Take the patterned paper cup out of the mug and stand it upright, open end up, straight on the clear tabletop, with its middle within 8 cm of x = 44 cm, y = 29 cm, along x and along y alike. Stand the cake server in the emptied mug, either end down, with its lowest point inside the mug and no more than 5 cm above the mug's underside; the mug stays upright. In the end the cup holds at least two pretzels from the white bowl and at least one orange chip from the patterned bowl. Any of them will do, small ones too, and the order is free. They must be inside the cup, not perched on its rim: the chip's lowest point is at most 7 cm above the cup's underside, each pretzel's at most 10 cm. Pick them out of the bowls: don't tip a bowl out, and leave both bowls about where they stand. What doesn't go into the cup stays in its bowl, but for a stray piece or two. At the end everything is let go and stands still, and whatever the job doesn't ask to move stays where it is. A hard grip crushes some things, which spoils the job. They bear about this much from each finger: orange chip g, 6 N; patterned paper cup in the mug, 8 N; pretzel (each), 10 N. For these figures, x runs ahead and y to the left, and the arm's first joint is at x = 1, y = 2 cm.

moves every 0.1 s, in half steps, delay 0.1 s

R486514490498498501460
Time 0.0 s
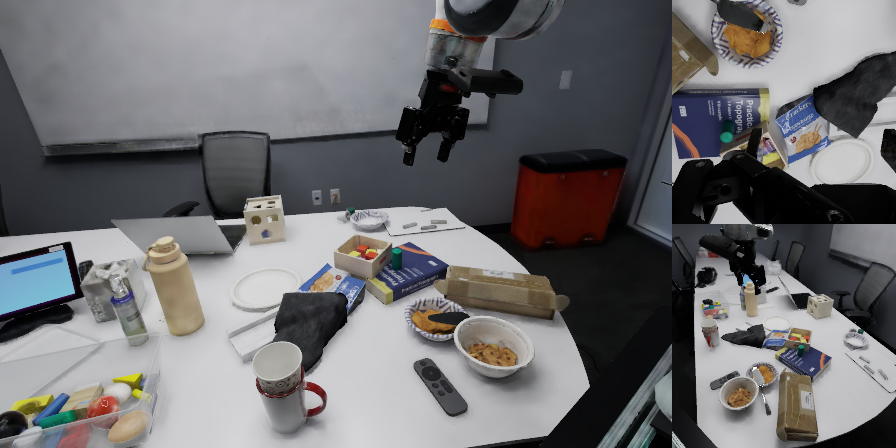C523 R534547417482598508415489448087e622453326

R470526481498498501460
R440552461496496499460
R416572447494494500460
R394592433491494503465
R382604427489494504475
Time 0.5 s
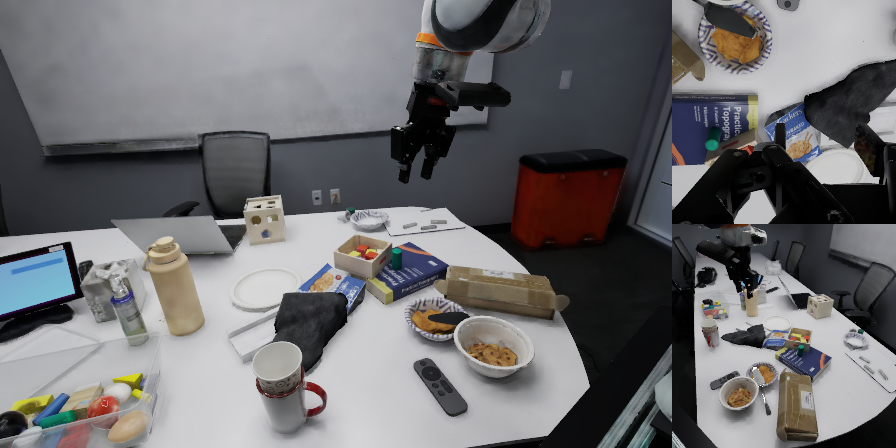C523 R525555411483598505417489445046e617453330

R376610424488494502484
R375612425488494502494
R371610426488494502500
R368608429488494502500
R364606431488494502500
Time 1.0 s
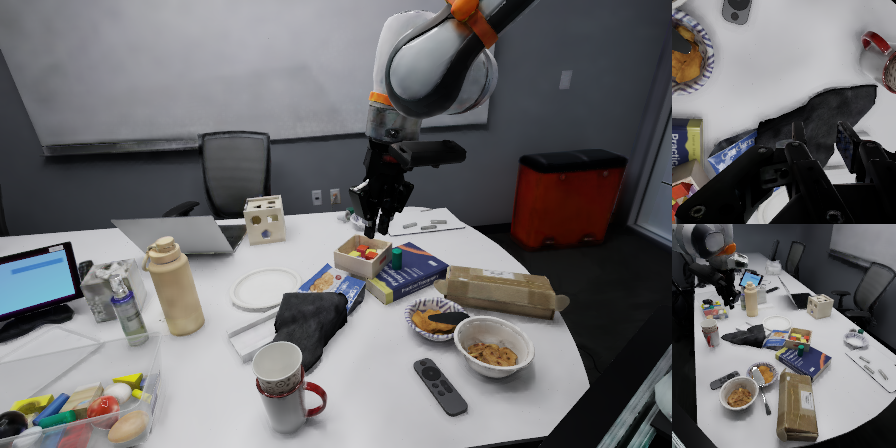C523 R504575395484599498421485440030e602455341

R362608431486494503500
R362608431486494503500
R362610431488494502500
R373600440488494502500
R384592447490494501500
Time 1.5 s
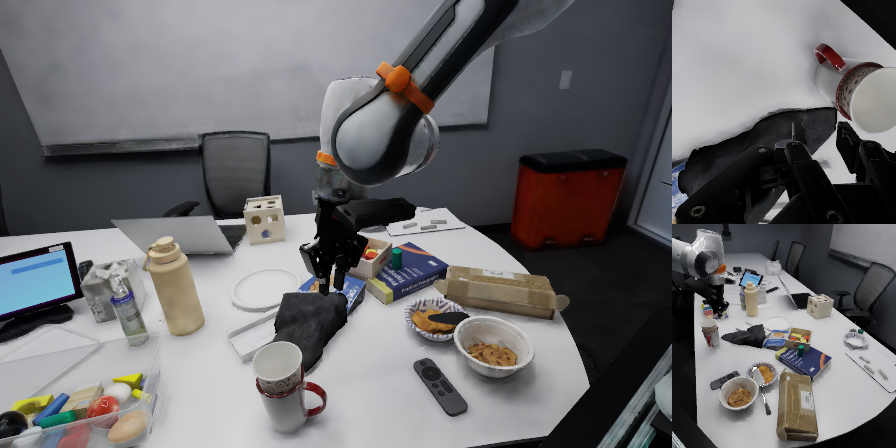C523 R482595380484598489425480437030e583463352

R409570464494496502500
R426552477
R452530491
R470512500
R484502503
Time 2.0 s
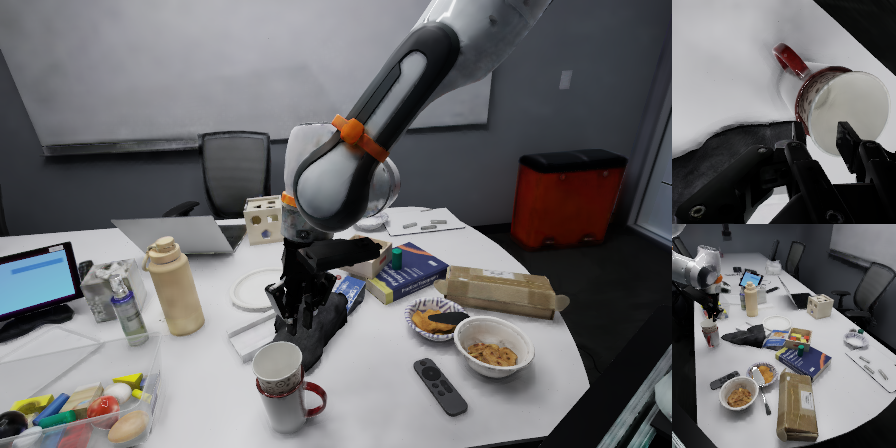C523 R470605374483597484426477436030e572472357

R491498505
R493498505
R495498504
R497500503
hold
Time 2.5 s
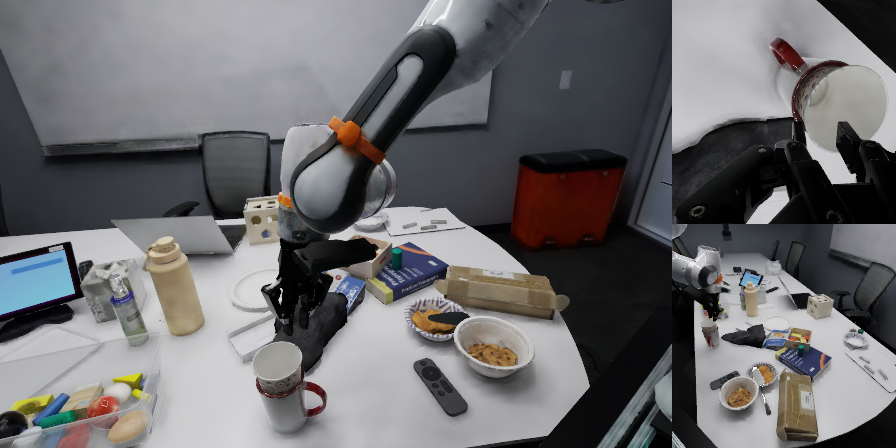C523 R469605375483597485426478437030e571472358

hold
hold
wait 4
R499522498
R500544494
R497558492
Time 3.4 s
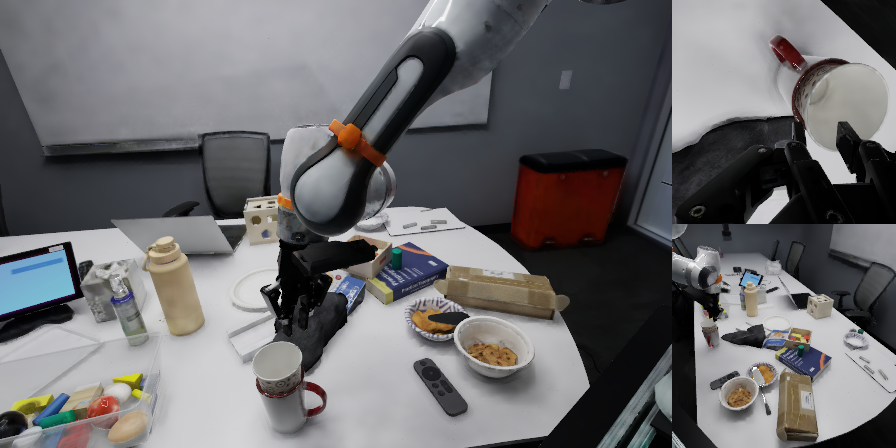C523 R469606375483598486426478437030e570474358

R497564492
R496560495
R495552498
R491546499
R491542499
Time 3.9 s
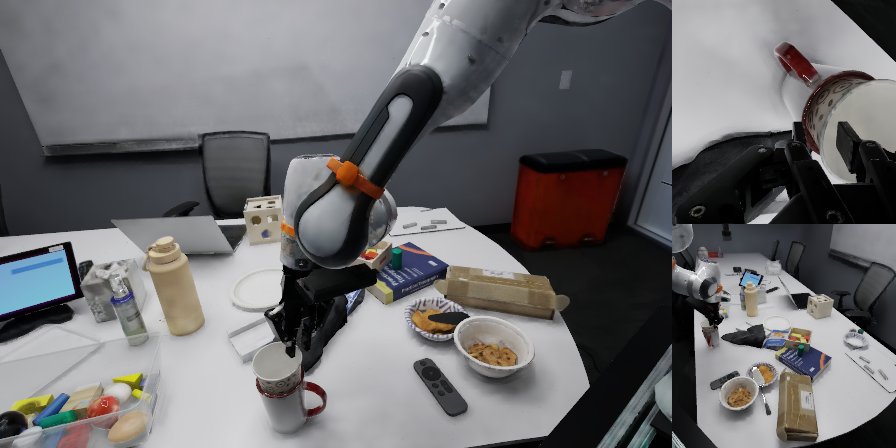C523 R469618373483598486426478436030e565478360

R492528501
R494516500
R494504502
R494498502
R496496501
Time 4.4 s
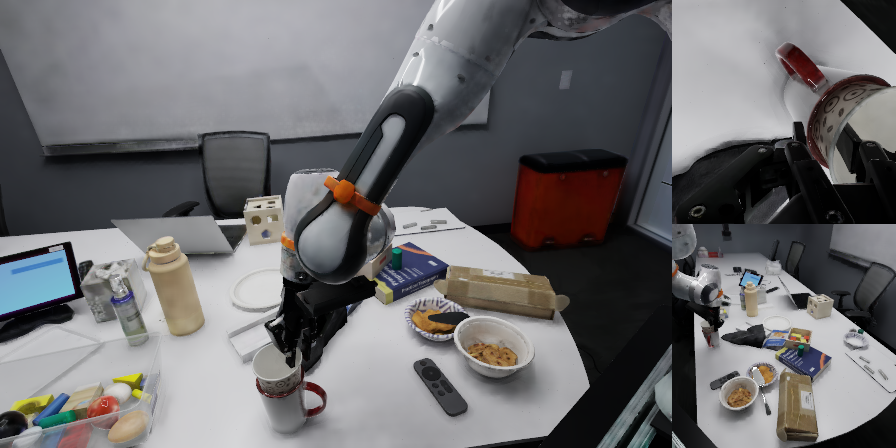C523 R468621373483598486426478437030e563481361

hold
hold
hold
hold
R502500499499500498477
R502500499499500498477
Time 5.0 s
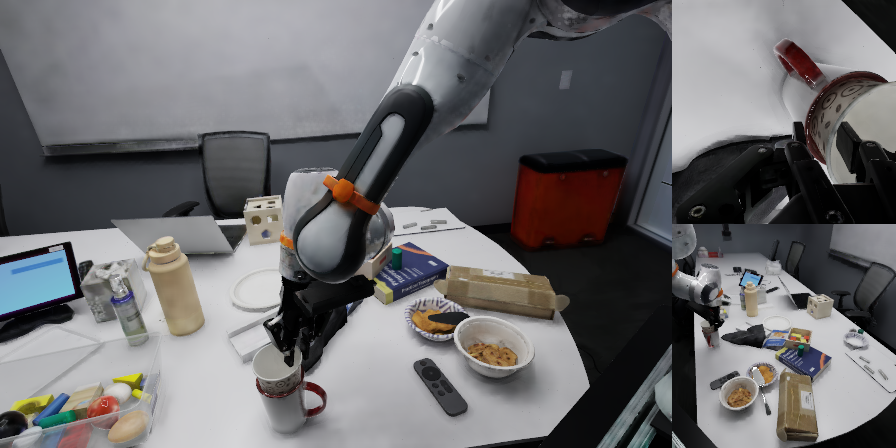C523 R468621373483597486426478437027e563481361

R502500499499500498480
R502500499497500499489
hold
hold
hold
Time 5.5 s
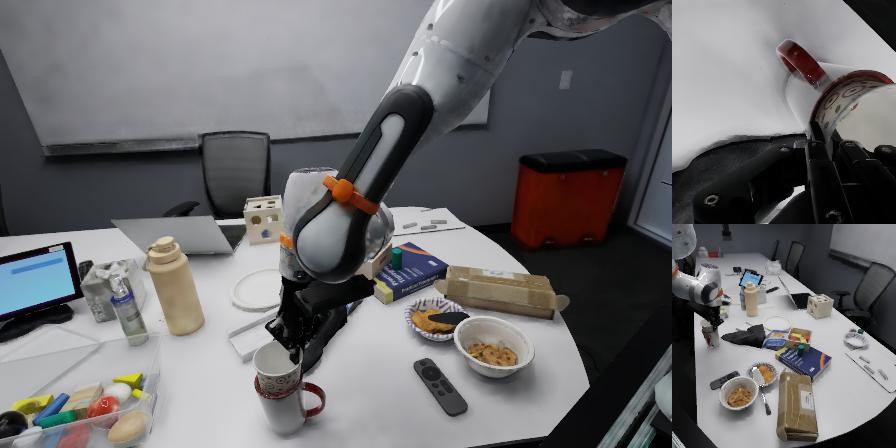C523 R468621373483598486426478437006e563481361

hold
hold
hold
hold
hold
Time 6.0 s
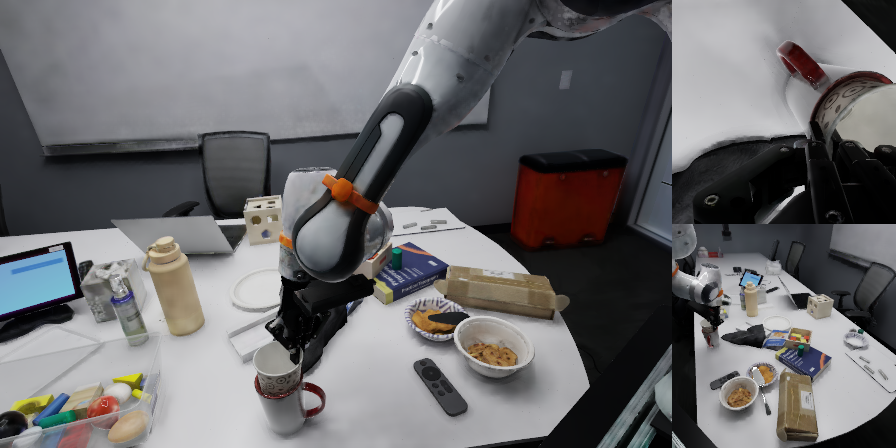C523 R468621373483598486426478437006e563481361

R494496494
R488492489
R488472489
R490452489
R492428490
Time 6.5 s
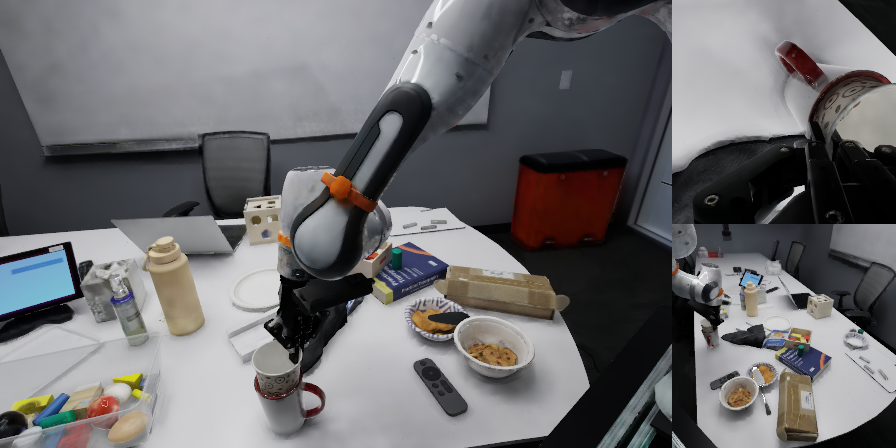C523 R467620373484598485426478437006e564480361

R497406491
R502382493505500496500
R507366495508502493500
R528374501510502492500
R548390509514500491500
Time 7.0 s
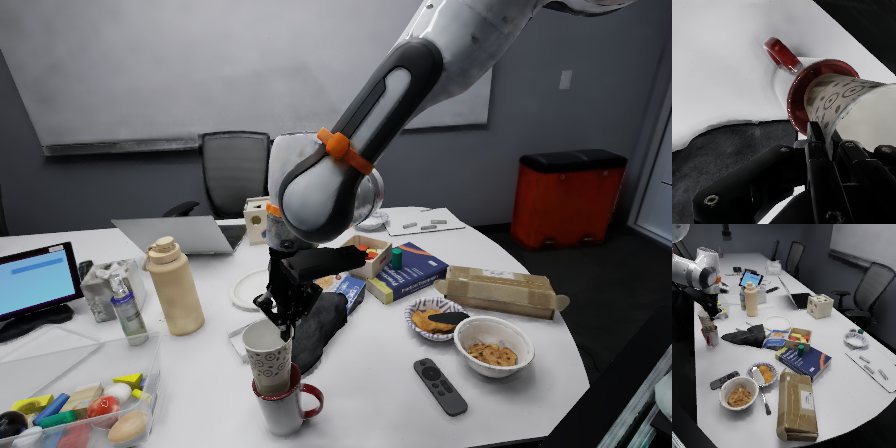C523 R466602373486598485426480436007e569474357

R590450522512500492500
R625504531511500494500
R650546535507500495500
R657564539506498500500
R655566538506498504500
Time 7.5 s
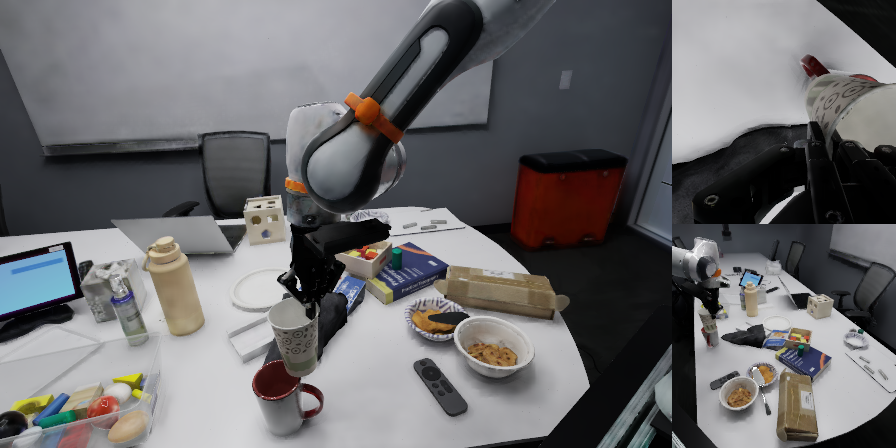C523 R483602378491599488424486436006e577467355

R652562534505500507500
R631558531505500507500
R614556529506498506500
R585562526506498506500
R564568525506498506500
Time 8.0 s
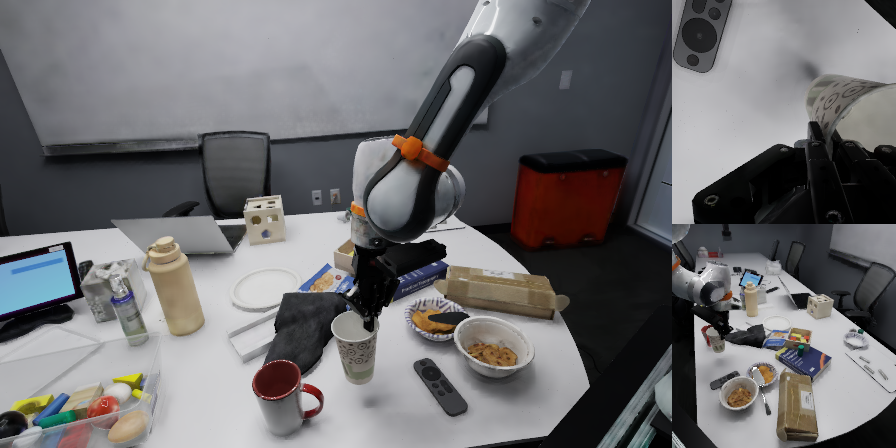C523 R507616385491599489424486436006e580467358

R543566521504498505500
R530562519504498505500
R513540514504500505500
R503522509505500507500
R498506505505498507500
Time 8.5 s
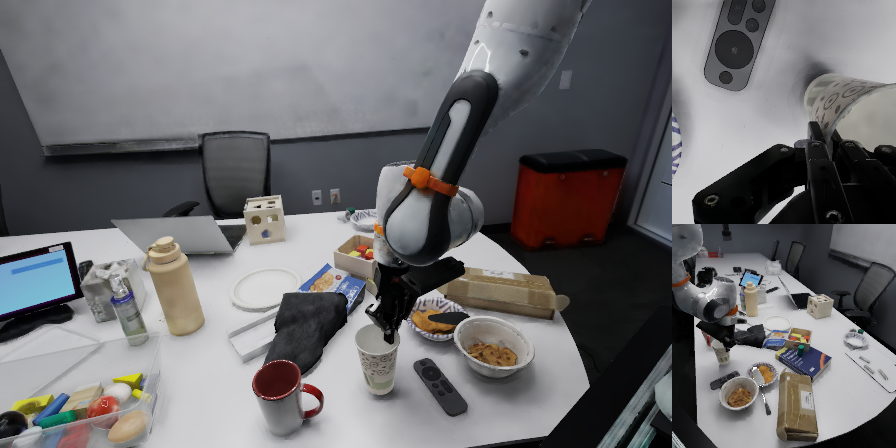C523 R514627388492599489424486436006e578470363

R495496504505498507500
R494494502504498505500
R495494504504500505500
R496496501
hold
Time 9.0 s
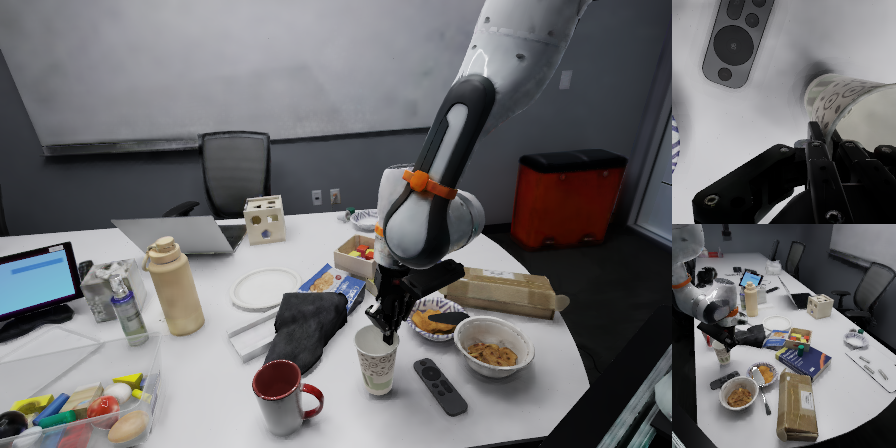C523 R512627388490599490425485436006e578470364

R503498497
R505498496
R503498497
R501496497
R500496500
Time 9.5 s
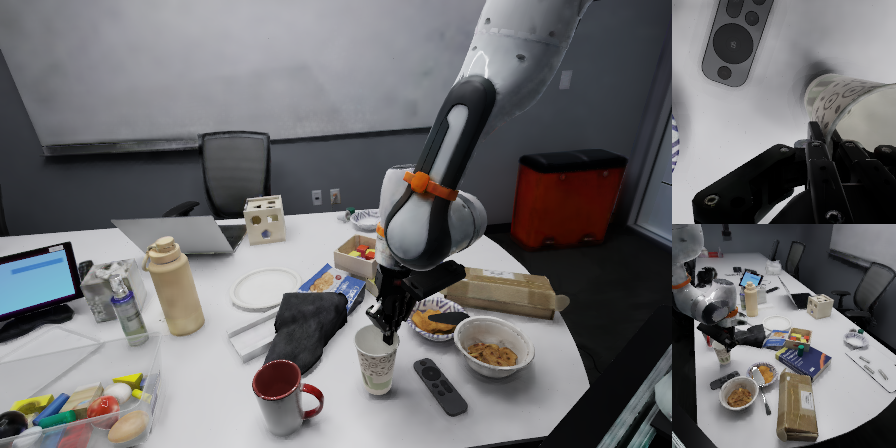C523 R513627388489599490425485436006e578470364

R500496500
R501496502
R503496501
hold
hold
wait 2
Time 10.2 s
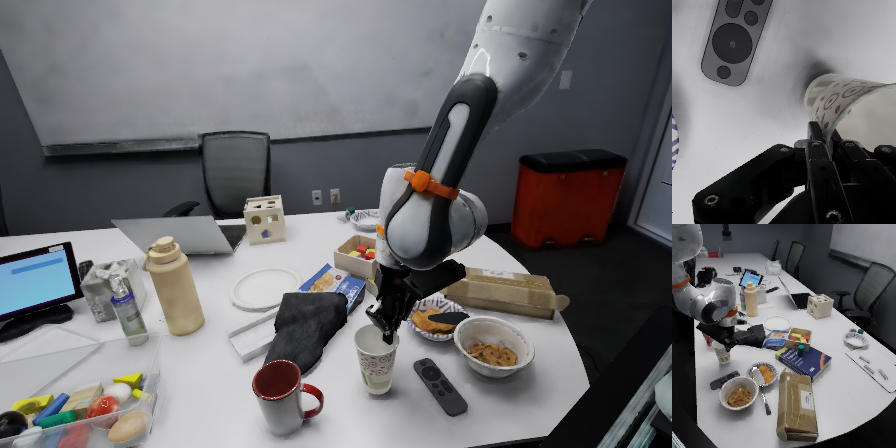C523 R513626388489599490425485436006e578470364

hold
R501510502
R500518500
R500526500
R498534501
R496532501
R494528502
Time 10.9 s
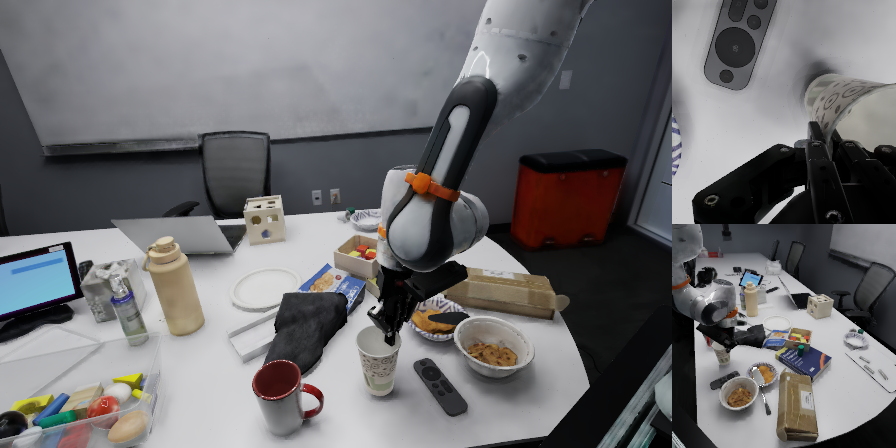C523 R514628388490599490425486436006e577471364

R492520503501500502515
R491514505501500502515
R491512503501498502513
R491508503
R491506503
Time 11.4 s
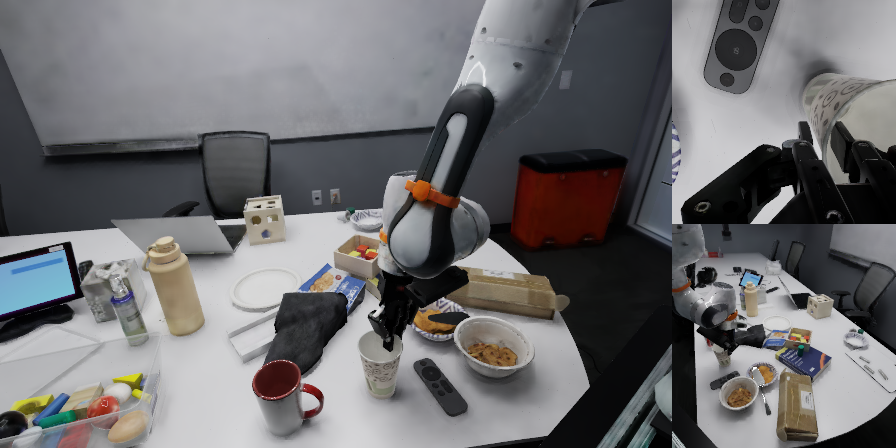C523 R514630388489599491425486436022e576472365

R491504503
R492504503
R496504501
hold
hold
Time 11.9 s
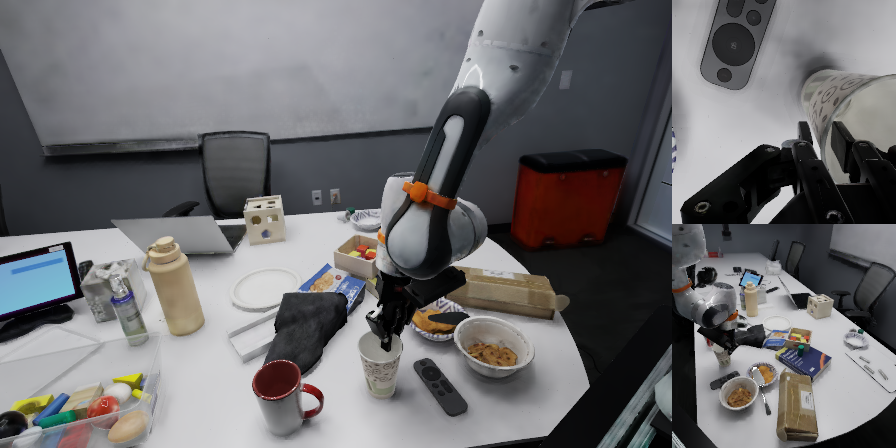C523 R513630388489599491425485435022e576472365

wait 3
R501476502
R503454501
R510430503499504498500
R518410502497506499500
R555414506494530494500
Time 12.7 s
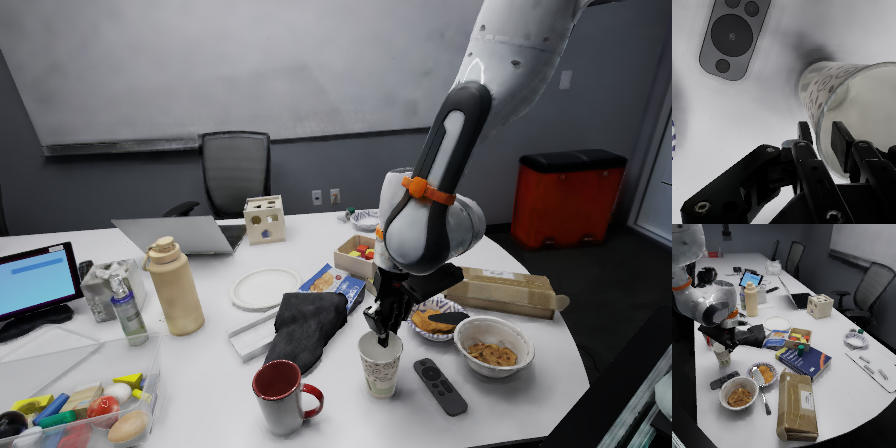C523 R511626390488599491425485435022e578470364

R589428512489552491500
R618448512486572490500
R634460515485580488500
R636468514485584488500
R634470513483586489500
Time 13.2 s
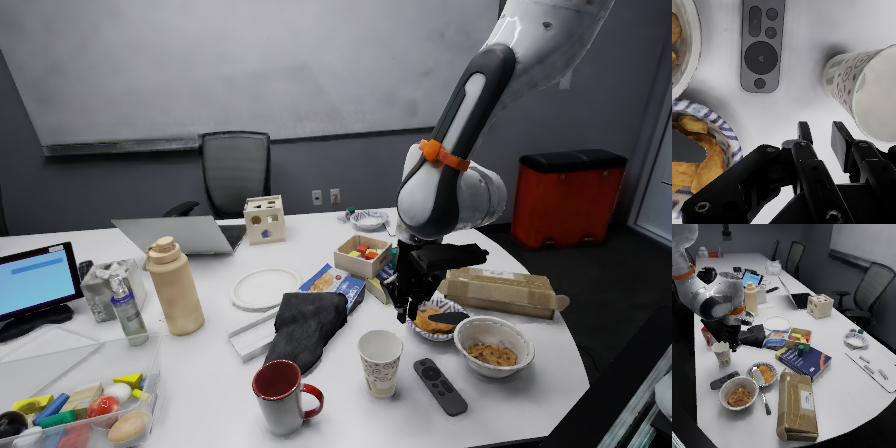C523 R529618396488599490404486475022e588463359

R631472512482588491500
R627476511481588494500
R625482512482588498500
R620488511482588502500
R618498510482588508500
